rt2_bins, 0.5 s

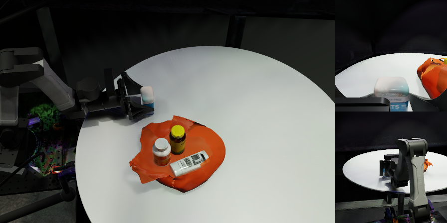R 461 125 49, 97 25 7, 25 -97 -1, 74. Camera 583 -723 1172, -4 58 -81, 100 8 1

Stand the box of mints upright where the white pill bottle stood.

0 98 120 140 128 129 128 0
